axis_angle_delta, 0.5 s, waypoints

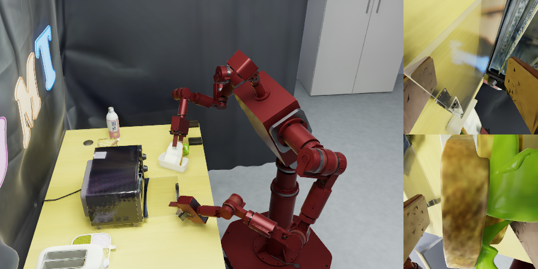R 456 -358 101, 37 55 -75, -55 -52 -66, 58. L 594 38 57, 54 -74 -41, 48 -13 87, 51. Base. Camera 945 1297 1346, -29 -77 -56, -94 35 0

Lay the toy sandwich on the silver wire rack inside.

right position: -0.2 0.1 0.0; rotation: -0.09 0.99 0.07 0.7; gripper: 0.0
left position: 0.0 0.0 0.0; gripper: 4.9
